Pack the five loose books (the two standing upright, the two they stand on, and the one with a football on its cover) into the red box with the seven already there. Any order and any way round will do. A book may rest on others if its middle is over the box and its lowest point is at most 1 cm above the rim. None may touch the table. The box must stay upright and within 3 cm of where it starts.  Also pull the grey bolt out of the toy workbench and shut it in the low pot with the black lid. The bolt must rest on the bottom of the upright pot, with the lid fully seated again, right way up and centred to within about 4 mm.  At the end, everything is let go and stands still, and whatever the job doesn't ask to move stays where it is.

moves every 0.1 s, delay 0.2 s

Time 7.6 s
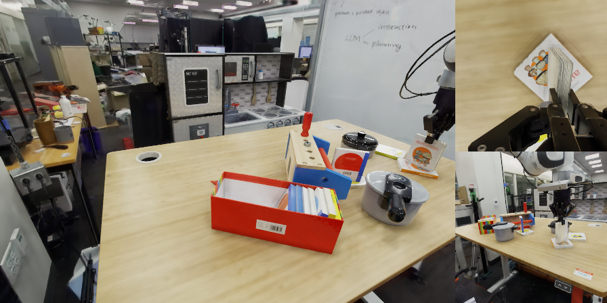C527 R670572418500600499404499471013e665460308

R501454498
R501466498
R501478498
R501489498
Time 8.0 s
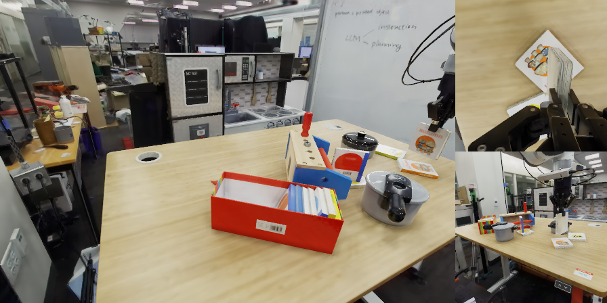C527 R669561419499600499404498471013e666459305

R501494498
R501495498
R501495498
R500495498
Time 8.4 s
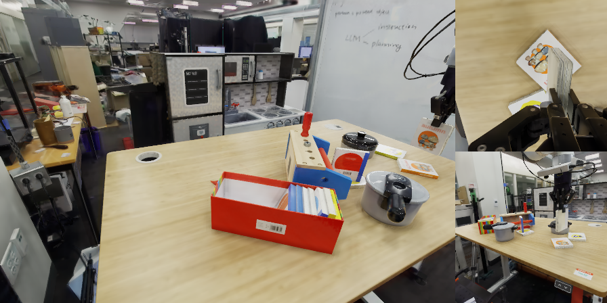C527 R670558418499600499405499470013e666458303

R499496498
R498498498
R498500499
R498502499
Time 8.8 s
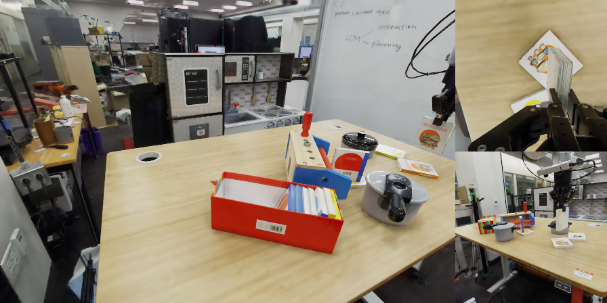C527 R670557418500600500404500471013e667458303

R499502499
R500502499
R500502499
hold
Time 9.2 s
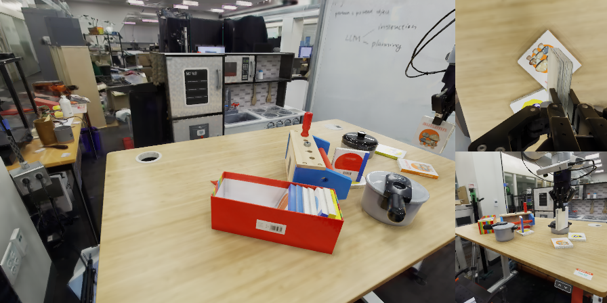C527 R669556418500600500404500471013e667458303

hold
hold
hold
hold
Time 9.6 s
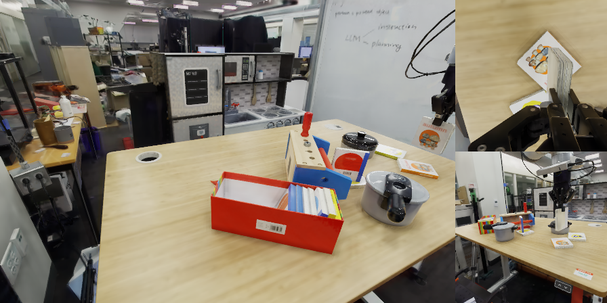C527 R669557418500600499404500471013e667458302

R493489497501501500490
R486478493501503501490
R475473487500504502490
R467472482499504503490
R462476479499504503490
R460481478499504502490
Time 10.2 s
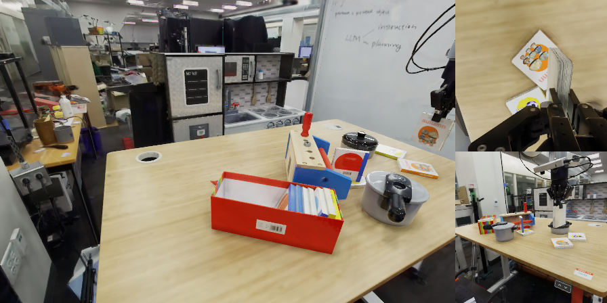C527 R665552416499600500404499474013e667457300

R460486476499505502490
R460488475499505502490
R461490475499505503490
R461490475499505503490
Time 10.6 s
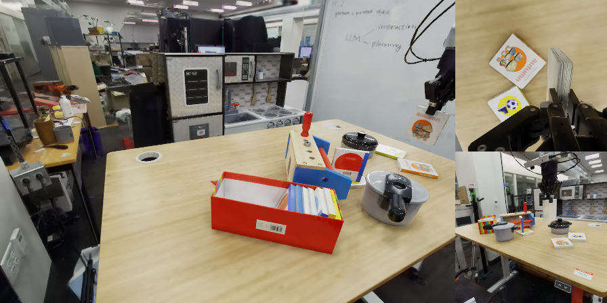C527 R653546411497600500403497478013e667455294

R460491475499505503490
R459491475498505504490
R457492475498505504490
R456493475498505504490
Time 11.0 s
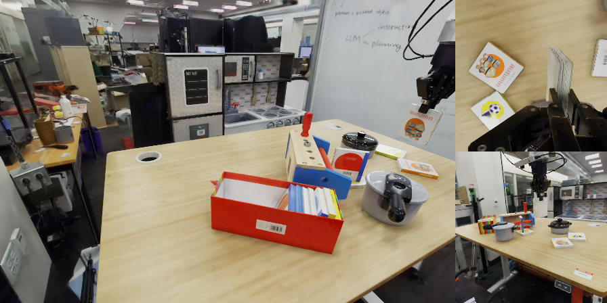C527 R641543405495600500402495483013e668455288

R456494475498505505490
R456494475498505505490
R456494475498505505490
R456494476499505505490
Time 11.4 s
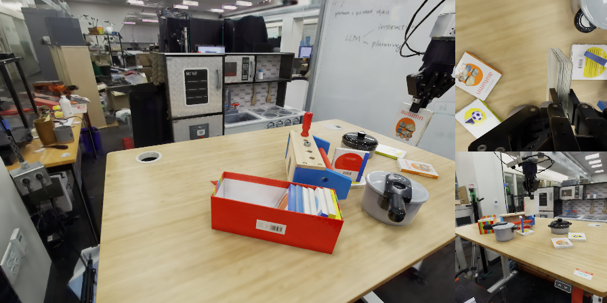C527 R629541398493600500401494487013e668454285

R456495476499505505490
R456495477499506505490
R455496478499506505490
R455496479499506505490
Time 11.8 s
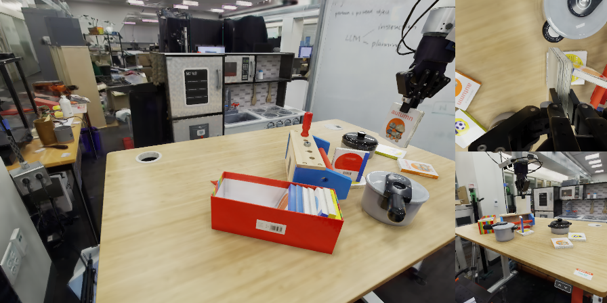C527 R616540391491600500401491491013e668454282

R454497479500505506490
R454498480500505506490
R455498480500505506490
R455498480500506505490
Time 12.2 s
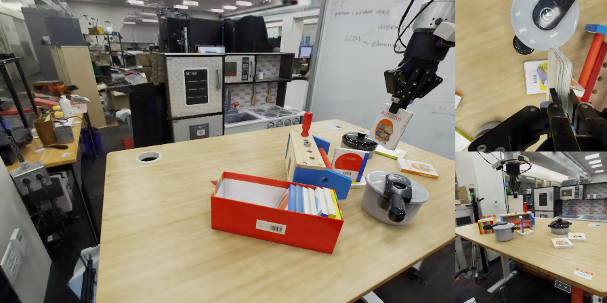C527 R604538384489599500401489496013e668454280

R455499480500506505490
R454499480499506506490
R454499480499506506490
R454500480499506506490
